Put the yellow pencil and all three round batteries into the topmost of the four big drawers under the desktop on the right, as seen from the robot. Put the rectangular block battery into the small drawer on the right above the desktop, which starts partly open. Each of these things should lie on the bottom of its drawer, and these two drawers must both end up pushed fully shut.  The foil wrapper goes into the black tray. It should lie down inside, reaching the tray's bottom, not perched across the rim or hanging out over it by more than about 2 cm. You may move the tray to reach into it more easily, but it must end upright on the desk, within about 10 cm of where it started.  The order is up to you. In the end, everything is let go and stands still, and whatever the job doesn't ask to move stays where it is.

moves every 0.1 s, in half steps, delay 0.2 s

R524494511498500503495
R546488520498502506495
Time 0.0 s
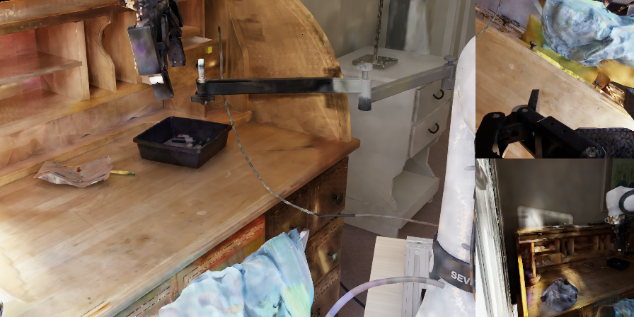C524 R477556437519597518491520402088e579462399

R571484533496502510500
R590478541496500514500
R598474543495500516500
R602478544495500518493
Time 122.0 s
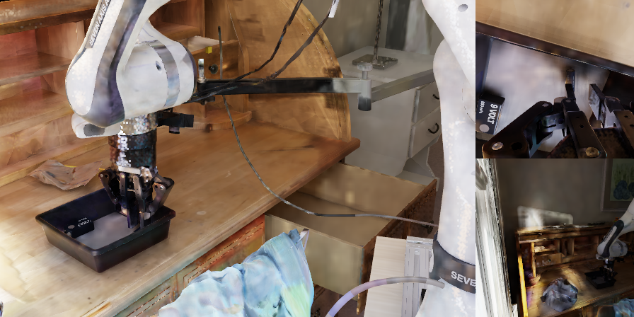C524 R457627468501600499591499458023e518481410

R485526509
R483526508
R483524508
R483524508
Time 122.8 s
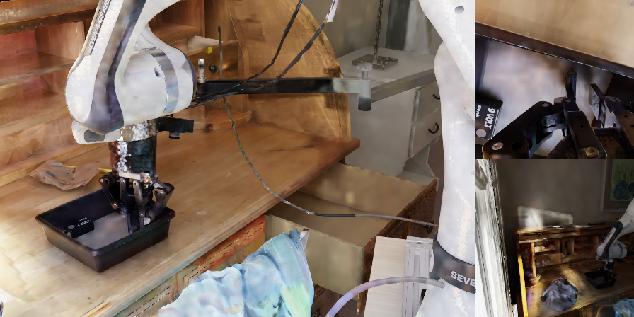C524 R457629468501600499591499458023e517483411

R485522509
R485520509
R485520509
R487518509
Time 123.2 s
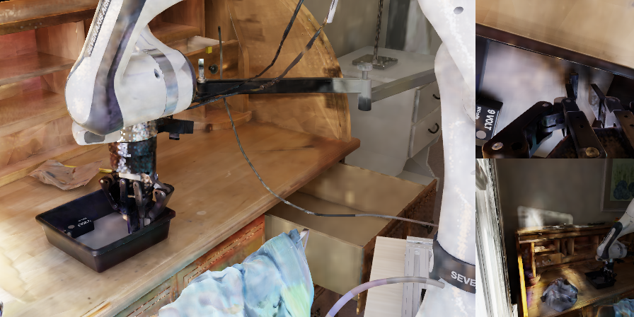C524 R456630469501600499591499458023e516483411

R491514506
R495508504
R500500500
R500500500
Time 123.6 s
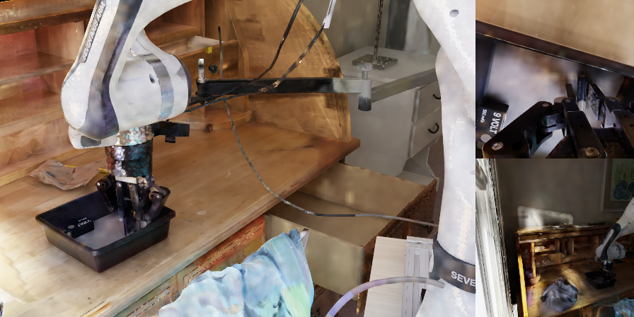C524 R454631470501600500591500458022e514485411

hold
hold
hold
hold
hold
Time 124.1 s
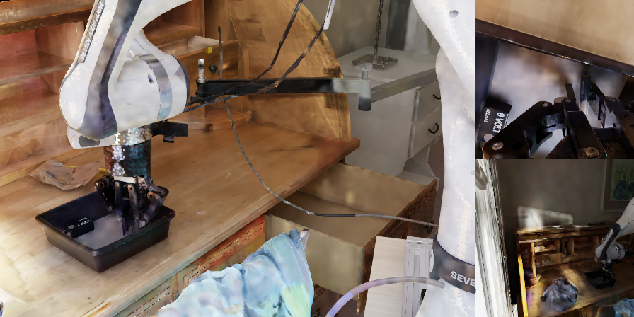C524 R454631470500600500591500458022e514485411

R504500498500500500478
R504500498500500500478
R504500498500500500480
R504500498500500500490
R504500498500500500491
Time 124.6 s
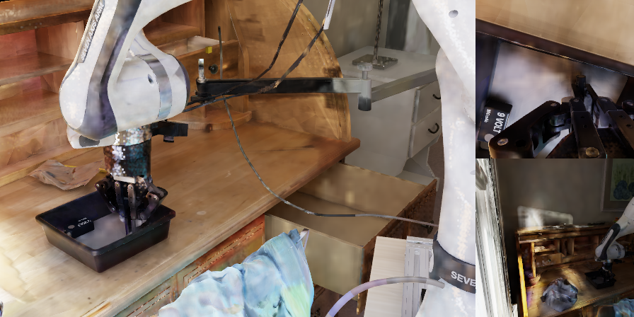C524 R454631470500600500591500458009e514485411

R504500498500500500491
R504500498
R504500498
R504500498
R504500498
R504500498
R504500498
R504500498
R504500498
R500500500
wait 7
R500474500
R500446500
R500420500
R501398498
R510396492503504495491
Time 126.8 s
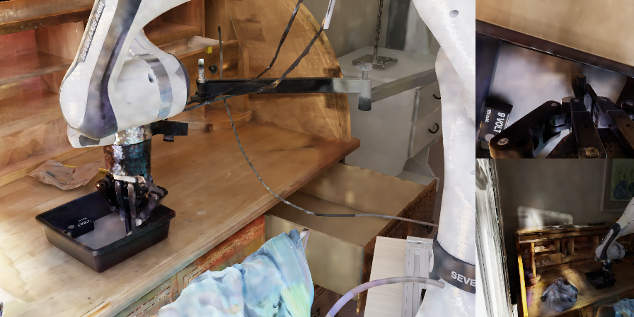C524 R454629471500600501591500459009e516483411

R519406488508506491491
R534422484518510483491
R545436481526512478491
R557444482534514472491
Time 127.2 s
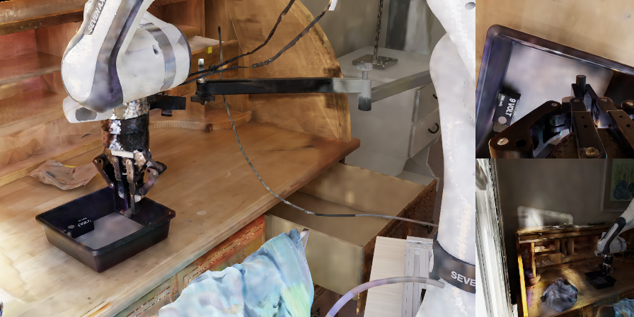C524 R455618471504600506591499459009e521479407

R561450482538516470491
R568452486542516467491
R569456492544516469491e525484454
R581460504545514467491e519490460
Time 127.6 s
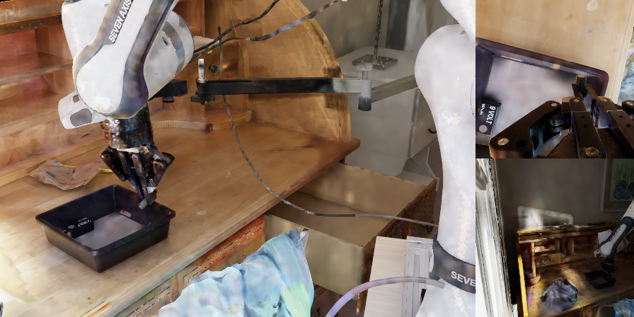C524 R464613469519595523589493454009e525476400

R589464516545514467491
R570468521534512477491
R570472528530512479491
R575474536530512479491
